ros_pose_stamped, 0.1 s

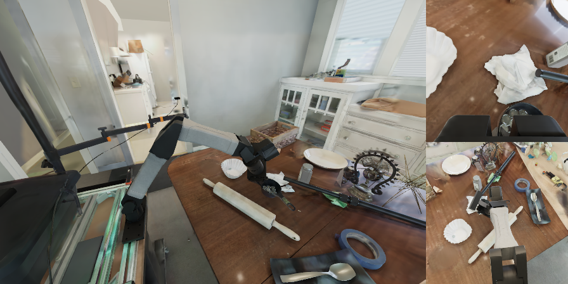R 527 -70 81, 55 34 -76, 73 -64 25, 2. Camera 184 -478 555, 27 84 -47, 95 -32 -3
pose: {position: {x: 0.5269, y: -0.0701, z: 0.0806}, orientation: {x: -0.837, y: -0.425, z: -0.344, w: 0.027}}
gripper: {position: 0.0023}

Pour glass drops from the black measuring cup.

pose: {position: {x: 0.5014, y: -0.0556, z: 0.1195}, orientation: {x: -0.877, y: -0.373, z: -0.303, w: -0.005}}
gripper: {position: 0.0000}
